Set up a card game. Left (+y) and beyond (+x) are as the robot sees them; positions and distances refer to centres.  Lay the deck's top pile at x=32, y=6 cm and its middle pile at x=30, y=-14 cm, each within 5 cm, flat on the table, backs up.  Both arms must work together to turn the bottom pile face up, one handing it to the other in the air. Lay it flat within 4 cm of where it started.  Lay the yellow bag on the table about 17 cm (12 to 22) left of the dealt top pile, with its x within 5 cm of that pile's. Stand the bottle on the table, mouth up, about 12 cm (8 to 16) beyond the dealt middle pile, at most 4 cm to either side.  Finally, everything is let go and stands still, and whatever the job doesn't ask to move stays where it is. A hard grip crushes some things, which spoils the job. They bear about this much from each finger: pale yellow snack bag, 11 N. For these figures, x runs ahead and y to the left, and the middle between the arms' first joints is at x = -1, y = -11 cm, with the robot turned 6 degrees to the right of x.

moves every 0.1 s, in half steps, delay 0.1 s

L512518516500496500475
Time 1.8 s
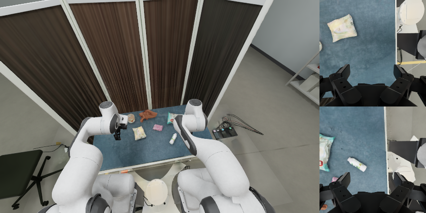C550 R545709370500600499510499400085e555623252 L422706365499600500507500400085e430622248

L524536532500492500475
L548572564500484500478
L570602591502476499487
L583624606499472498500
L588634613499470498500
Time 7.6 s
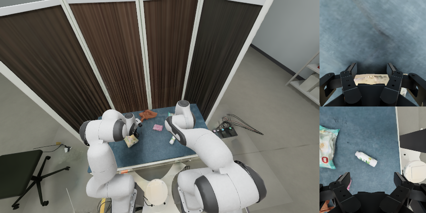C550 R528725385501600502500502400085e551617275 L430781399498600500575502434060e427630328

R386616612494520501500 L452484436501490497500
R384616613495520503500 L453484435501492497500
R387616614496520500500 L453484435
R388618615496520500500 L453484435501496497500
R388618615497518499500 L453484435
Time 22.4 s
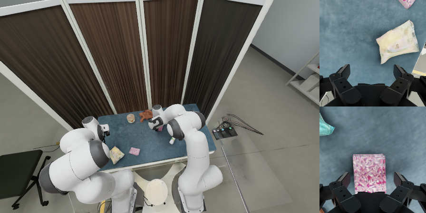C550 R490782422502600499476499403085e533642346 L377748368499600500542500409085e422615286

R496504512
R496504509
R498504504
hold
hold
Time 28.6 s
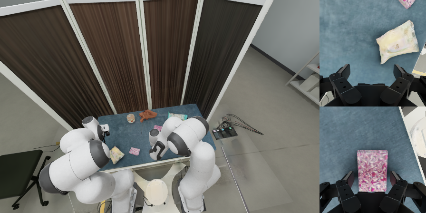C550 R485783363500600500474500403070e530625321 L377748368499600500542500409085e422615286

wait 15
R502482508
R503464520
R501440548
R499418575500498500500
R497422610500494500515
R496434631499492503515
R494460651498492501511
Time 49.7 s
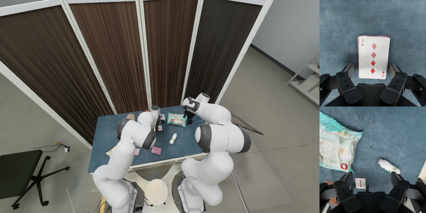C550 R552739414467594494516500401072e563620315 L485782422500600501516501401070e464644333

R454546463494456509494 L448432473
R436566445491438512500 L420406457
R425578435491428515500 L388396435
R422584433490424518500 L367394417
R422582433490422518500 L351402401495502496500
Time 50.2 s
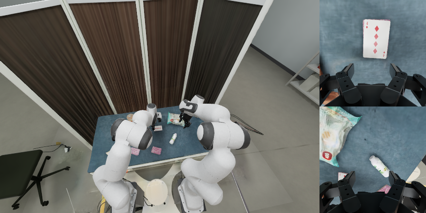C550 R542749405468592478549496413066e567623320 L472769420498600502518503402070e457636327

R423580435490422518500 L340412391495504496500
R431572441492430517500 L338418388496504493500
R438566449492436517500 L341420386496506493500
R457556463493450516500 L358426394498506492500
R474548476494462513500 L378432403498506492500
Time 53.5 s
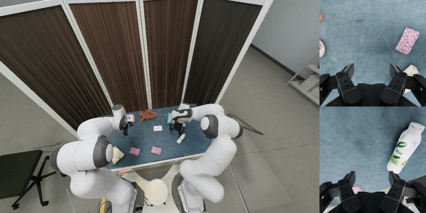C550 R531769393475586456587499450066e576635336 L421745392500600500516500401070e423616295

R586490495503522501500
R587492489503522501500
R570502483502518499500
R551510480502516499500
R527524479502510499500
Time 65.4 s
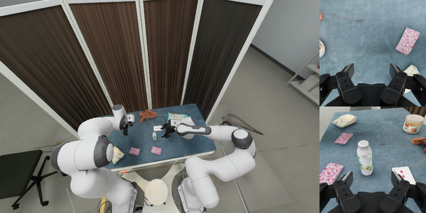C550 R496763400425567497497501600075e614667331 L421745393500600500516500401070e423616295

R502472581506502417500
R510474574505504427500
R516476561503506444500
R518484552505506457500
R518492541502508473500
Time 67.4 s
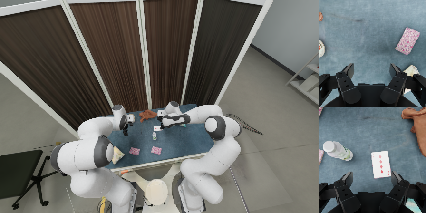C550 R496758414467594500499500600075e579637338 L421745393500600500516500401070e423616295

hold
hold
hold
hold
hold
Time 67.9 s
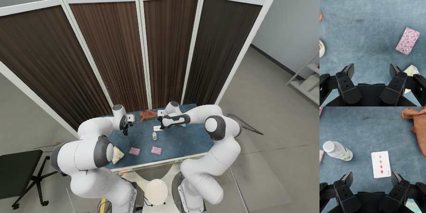C550 R496758414467594500499500600075e579637338 L421745393500600500516500401070e423616295

hold
hold
hold
hold
hold
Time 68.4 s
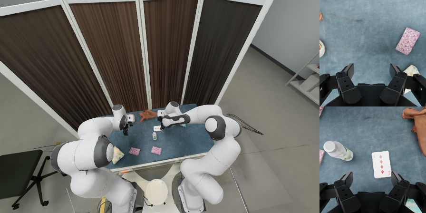C550 R496758413467594499499500600075e579637338 L421745393500600500516500401070e423616295

done
